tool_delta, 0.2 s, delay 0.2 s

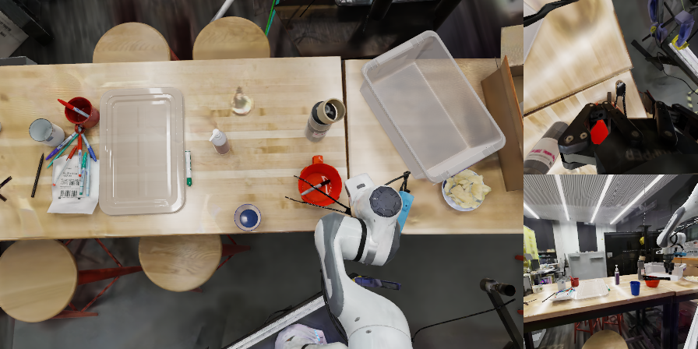R 268 1259 63, 1 100 -2, -40 -1 -92, 61. Camera 1401, 0 99 14, 100 0 0

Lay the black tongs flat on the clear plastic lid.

R497495500501498500501
